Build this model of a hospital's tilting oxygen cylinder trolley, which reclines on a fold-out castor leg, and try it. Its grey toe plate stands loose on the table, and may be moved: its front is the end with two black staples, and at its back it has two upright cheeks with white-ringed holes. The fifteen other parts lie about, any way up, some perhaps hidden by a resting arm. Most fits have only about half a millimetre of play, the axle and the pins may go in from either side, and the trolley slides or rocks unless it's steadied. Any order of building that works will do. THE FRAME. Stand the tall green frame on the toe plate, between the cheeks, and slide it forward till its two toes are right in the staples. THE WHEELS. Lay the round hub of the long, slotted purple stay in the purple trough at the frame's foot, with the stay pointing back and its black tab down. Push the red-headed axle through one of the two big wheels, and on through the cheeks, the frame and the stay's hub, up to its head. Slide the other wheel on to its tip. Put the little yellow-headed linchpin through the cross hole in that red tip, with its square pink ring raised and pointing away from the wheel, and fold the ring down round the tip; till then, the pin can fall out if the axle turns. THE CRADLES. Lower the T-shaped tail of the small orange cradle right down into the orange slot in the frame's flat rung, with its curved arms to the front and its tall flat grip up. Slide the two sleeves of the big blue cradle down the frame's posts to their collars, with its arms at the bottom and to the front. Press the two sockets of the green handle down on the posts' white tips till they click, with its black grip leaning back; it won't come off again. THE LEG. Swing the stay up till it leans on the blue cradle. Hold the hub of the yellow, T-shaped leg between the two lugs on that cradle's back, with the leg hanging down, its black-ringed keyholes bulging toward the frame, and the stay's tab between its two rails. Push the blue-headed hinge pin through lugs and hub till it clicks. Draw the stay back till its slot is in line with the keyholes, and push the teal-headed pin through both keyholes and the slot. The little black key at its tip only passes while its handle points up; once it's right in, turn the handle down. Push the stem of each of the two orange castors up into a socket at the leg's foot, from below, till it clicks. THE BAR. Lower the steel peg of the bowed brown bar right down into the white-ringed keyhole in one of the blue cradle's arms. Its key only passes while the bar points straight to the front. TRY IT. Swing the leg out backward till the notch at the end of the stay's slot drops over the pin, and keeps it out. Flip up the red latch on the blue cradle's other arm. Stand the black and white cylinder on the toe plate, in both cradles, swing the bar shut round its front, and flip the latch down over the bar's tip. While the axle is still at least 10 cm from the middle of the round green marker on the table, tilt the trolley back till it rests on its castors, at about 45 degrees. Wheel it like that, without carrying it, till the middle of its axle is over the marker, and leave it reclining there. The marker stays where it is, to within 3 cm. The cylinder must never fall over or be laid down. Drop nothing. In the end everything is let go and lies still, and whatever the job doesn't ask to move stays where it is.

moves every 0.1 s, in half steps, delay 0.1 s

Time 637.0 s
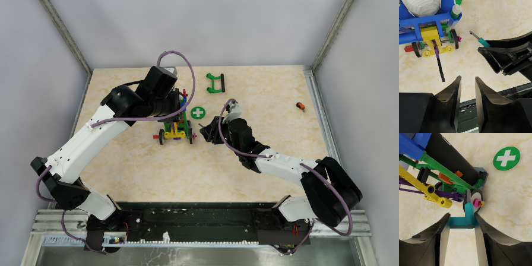C561 R494700370440530574573559535031 L474667362528576559596478483020

R452476494469464552490 L440546482518460536500
R457478491467462549490 L445546491519462530500
R463484490464460545490 L455530501517470519500
R467488488462458542490 L467512505515478509500
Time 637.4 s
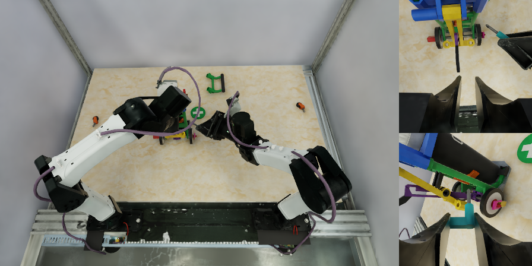C561 R490699373426526562554578531031 L468674358505576565600498495020

R474490487461456540490 L477498506512484502500
R476492486461454538490 L483498503508488499500
R480494485459454538490 L486498502506490499500
R483494483460454536490 L488500500506492499500
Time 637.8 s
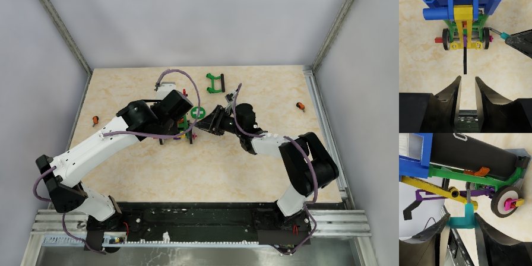C561 R488700375415523547536591521031 L466675358500574568600501499020

R485494483460454536490 L490500498504494499500
R487494484460454536490 L494500499504496499500
R487496484460454534490
R489498482458454534490 L504500503
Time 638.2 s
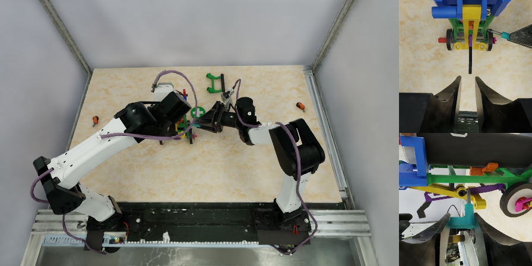C561 R486700377406515529518598507031 L464675358498572569600501503020

R488498478463456528490 L506500503
R486498475467460525490 L506500503
R486498475472464520490 L506500503
R490498476479472515490 L504500501
